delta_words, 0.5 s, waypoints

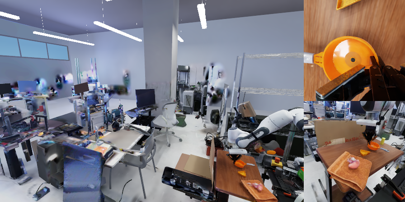R 775 855 1167, 14 99 -4, -96 15 22, 5. Camera 888, 0 22 98, 100 0 0

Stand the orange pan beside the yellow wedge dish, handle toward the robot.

R left 3 down 9 away 3 cw 1 tipright 1 close 4
